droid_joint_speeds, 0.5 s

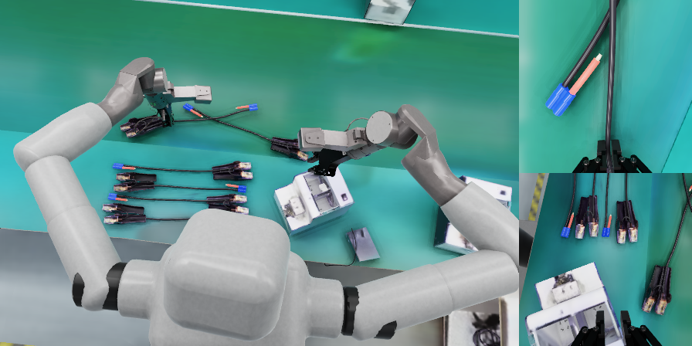R joints 103 68 -103 -113 40 28 66, 340 -150 217, -6 50 -86, 99 12 1, 17. L joints -85 38 112 -67 -27 35 -58, 509 272 16, 1 -3 -100, -97 -22 0, 6. Camera -16 -40 1217, 31 2 -95, 10 -99 1

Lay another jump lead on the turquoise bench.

[0.00, 0.00, 0.00, 0.00, 0.00, 0.00, 0.00, 0.75, -0.29, 0.10, 0.02, -0.18, 0.04, 0.10, -0.23, 1.00]
